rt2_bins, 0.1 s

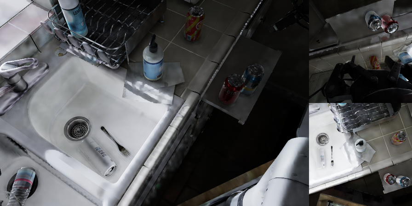R 429 -272 180, 42 21 -88, -31 95 8, 87. Camera 17 319 754, 46 -19 -87, -39 -92 0

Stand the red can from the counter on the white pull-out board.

0 145 142 136 126 131 114 0
